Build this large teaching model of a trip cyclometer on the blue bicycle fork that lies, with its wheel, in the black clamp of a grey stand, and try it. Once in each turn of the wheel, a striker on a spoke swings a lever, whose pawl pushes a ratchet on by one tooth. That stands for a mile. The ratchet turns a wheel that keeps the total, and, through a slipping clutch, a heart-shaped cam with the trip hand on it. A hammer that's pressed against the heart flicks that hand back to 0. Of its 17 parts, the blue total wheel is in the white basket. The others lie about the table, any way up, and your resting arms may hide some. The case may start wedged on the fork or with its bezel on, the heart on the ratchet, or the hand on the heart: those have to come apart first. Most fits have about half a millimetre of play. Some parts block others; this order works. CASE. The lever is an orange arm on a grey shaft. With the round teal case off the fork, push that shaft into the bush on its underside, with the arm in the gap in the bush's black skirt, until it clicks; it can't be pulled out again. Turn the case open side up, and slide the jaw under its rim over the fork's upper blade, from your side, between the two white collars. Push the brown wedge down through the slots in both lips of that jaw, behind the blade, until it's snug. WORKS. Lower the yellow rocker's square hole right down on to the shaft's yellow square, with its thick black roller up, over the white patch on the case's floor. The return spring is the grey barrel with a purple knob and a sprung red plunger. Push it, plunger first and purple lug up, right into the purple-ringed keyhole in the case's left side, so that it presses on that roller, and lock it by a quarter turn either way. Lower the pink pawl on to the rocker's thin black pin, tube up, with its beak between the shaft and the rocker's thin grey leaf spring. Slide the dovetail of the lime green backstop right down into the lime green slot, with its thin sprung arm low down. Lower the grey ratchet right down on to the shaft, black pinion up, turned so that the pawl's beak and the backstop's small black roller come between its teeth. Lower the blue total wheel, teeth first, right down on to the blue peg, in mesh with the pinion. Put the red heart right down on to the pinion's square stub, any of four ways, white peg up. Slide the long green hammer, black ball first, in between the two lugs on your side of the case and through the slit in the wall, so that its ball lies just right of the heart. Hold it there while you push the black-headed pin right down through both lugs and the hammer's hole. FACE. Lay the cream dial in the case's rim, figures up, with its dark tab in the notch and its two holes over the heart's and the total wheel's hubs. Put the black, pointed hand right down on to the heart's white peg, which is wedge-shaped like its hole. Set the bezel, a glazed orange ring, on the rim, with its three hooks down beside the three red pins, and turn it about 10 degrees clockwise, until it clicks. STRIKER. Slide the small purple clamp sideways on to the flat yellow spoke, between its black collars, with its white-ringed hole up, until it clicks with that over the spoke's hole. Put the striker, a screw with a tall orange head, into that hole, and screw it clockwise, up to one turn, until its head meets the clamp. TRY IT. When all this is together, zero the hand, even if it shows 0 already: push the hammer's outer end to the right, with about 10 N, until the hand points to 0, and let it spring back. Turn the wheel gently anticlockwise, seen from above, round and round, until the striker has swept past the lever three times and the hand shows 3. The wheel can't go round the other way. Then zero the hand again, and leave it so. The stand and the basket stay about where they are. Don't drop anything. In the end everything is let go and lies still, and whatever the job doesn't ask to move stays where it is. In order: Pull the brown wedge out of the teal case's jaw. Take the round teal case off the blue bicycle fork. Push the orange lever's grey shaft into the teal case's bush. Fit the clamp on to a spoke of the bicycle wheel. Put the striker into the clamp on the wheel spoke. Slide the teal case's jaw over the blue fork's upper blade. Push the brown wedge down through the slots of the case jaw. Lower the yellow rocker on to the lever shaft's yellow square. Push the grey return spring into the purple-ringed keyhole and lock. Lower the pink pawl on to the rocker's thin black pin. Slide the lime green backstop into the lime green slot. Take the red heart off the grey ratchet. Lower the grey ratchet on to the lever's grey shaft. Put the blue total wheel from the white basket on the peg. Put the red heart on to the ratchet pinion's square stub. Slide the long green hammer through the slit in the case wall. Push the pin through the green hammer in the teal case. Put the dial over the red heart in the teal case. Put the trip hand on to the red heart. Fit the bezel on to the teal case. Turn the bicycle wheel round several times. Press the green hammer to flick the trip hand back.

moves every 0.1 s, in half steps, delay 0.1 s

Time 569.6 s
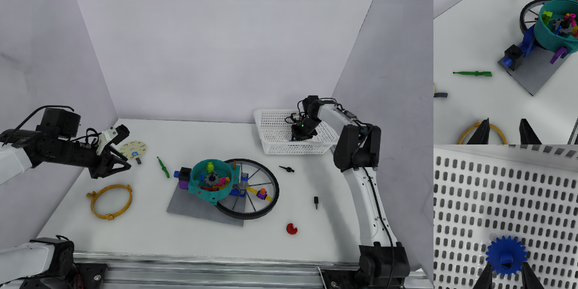C541 R597662443493594535598500519030 L436616361561568541556500417025

R496516509
R496514505
R496510500
R496506500
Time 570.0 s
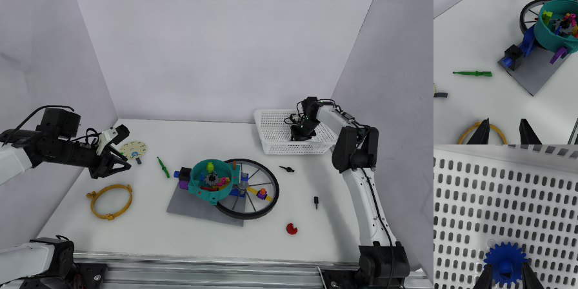C541 R597663444493593535598500519030 L436616361561568541556500417025

R496504500
R496506500
R496506499
R496506499
R496506499
R496506499
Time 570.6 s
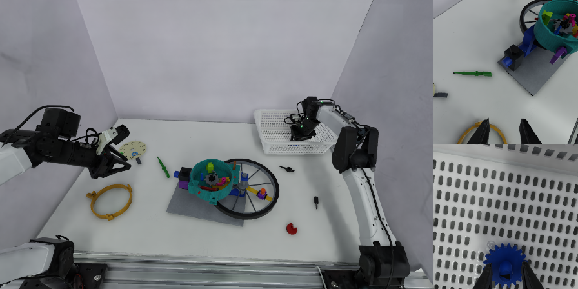C541 R597663445493593536598500519030 L436616361561568541556500417025

R497506497
R497506497
R499504497
R499504497
R501504498500498500470
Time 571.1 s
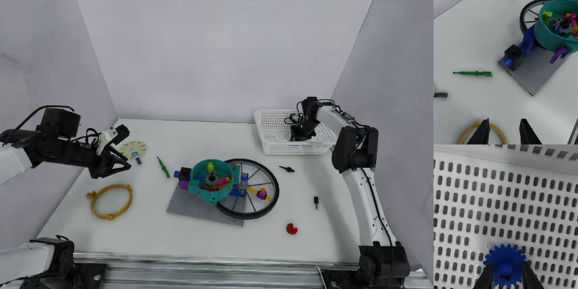C541 R597663445493593536598500519030 L436616361561568541556500417025

R501504498500498500470
R501504498500500500484
R500504496498500499489
R500504494498500499489
